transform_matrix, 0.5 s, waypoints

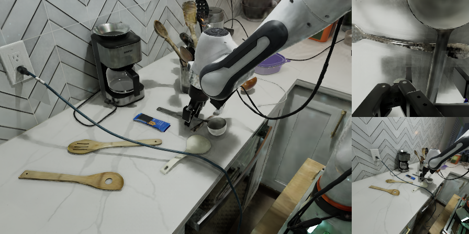R 490 52 15, 18 3 -98, -19 98 0, 56. Camera 2 641 614, 55 -57 -61, -72 -70 1
matrix: -0.964 -0.191 0.184 0.490 -0.188 0.982 0.032 0.052 -0.187 -0.004 -0.982 0.015; gripper: 0.056

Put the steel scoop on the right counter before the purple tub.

matrix: -0.958 -0.201 0.207 0.498 -0.196 0.980 0.045 0.054 -0.211 0.002 -0.977 -0.004
